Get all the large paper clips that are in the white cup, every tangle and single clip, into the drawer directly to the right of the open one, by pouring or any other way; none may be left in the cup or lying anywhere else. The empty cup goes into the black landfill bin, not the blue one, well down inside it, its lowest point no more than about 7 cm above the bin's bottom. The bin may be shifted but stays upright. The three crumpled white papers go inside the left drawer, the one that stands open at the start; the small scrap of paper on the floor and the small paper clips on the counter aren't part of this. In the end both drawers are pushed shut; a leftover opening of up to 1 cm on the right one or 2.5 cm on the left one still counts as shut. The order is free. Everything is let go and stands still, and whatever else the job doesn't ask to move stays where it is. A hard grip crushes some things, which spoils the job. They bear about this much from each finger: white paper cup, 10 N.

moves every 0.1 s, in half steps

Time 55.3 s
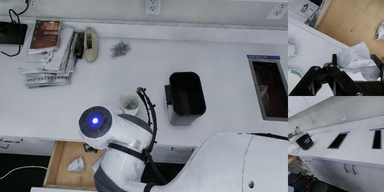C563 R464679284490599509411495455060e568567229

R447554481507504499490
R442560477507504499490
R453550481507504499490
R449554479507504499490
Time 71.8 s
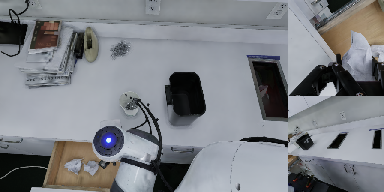C563 R470692277491599511439503421047e568567228

R447574456502528509490
R448580458503526506490
R459564470501520504490
R461570478503516503490
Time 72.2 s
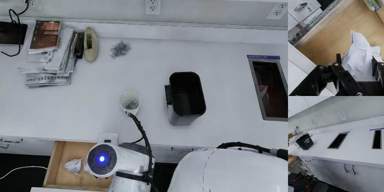C563 R465702270490599511430501429047e562571229

R462578488503514503490
R464588490504512504490
R468602494503510503490
R473608497503506503490
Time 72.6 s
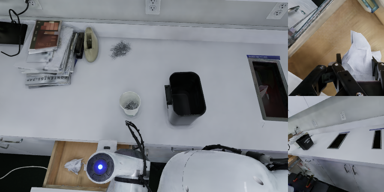C563 R462713267490599512426501433047e556576231

R477592502
R480586505
R481574506
R483566505
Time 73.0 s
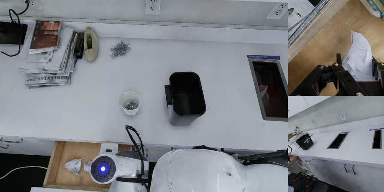C563 R462723267490599511426500433047e551583234

R483548505
R484542504
R484536504
R486536502
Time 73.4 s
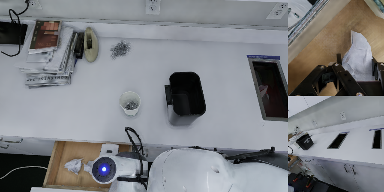C563 R461729268490599511426500433046e548587235

R487536501
R487532501
R489530502
R489530502
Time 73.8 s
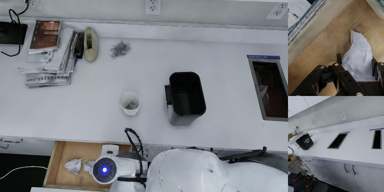C563 R461732268490599511425500433046e547589235

R489530502
R487528501
R487522501
R489520499
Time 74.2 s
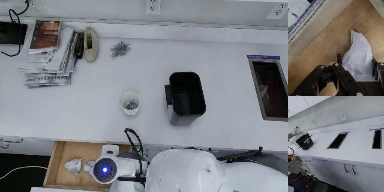C563 R461734268490599512426500433046e546590235

R490520498504502502540
R490520498504502502540
R490518498504500502540
R492516500501500501534
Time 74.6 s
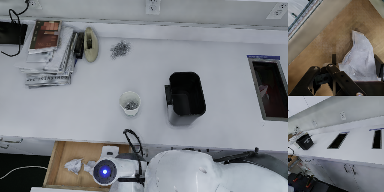C563 R460736268490599513425501434066e545591235

R493508501501500501526
R496500504501500501518
R498496504501500501509
R501494501
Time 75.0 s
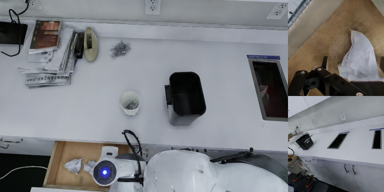C563 R459737268489598513425500434088e544593235

R503496500
R503496497
R504496499
R504496499
R504496499
R504496499
R504496499
R504496499
R504496499
R504496499
R504498499
R504498496
R503498497
hold
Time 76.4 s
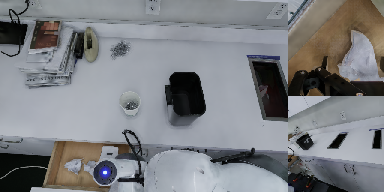C563 R460736268489598513425501434088e545592235

hold
hold
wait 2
R500454497
R500408497
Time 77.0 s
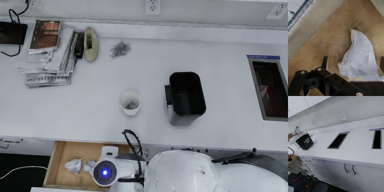C563 R459734268488598514425500433088e546590234

R502364493
R509340489
R523344466497512494460
R531358442498522491460
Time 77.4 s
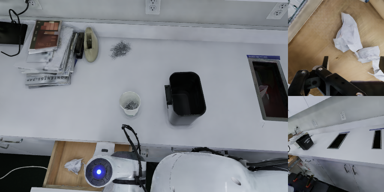C563 R457713267486598515423499437081e552578230

R538400417498536491460
R540434401497546494460
R539468394497552494460
R539488397499554496460
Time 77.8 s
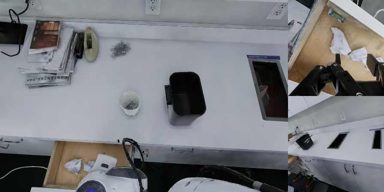C563 R460702254490598517411499454045e556568219

R539498403499556496460
R535498408502556496460
R533500411502556496468
R530500414503554494477
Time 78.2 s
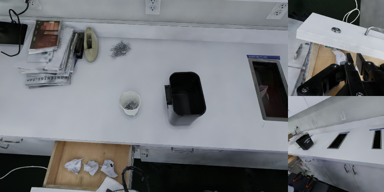C563 R464703239495598518402498480009e556565211

R526520422504550496486
R524542432507544496495
R521550449507534496500
R514570474509522495500
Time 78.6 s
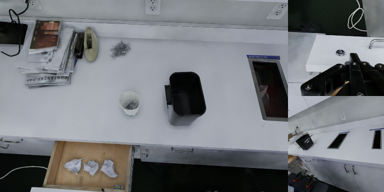C563 R468707228499598521400498501000e554565206

R505586493509514495500
R497602506509508495500
R487586506506504497500
R479572522507500499500
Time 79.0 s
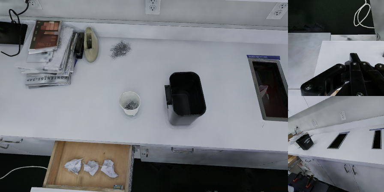C563 R472718228503597525400501506000e548569206

R476558538508500500500
R475540553511498501500
R476530557513498502500
R477522558513498502500
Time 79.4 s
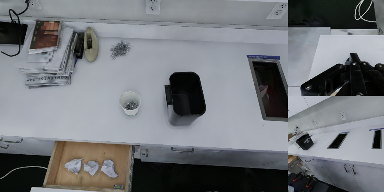C563 R472722235502595530400501506000e545572207

R479518560511498501500
R481516571516498499500
R483514591517500498500
R482514605520500498500
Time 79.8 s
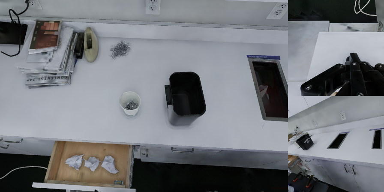C563 R472723241502594535400500506000e543573207

R483514615520500498500
R485514617523500498500
R483512615523498498500
R483512612523498498500
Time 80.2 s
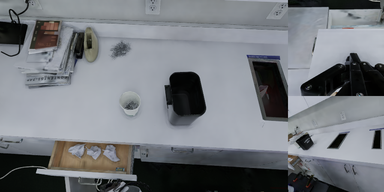C563 R473723255503590543400500507000e542575208

R483512610523498498500
R482512608524498497500
R482512608527498497500
R483512610530498497500
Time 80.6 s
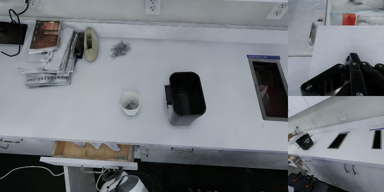C563 R473723267503586551400499506000e540578209

R482514611531500496500
R483514612534500496500
R483514610536500495500
R482512590530500494500
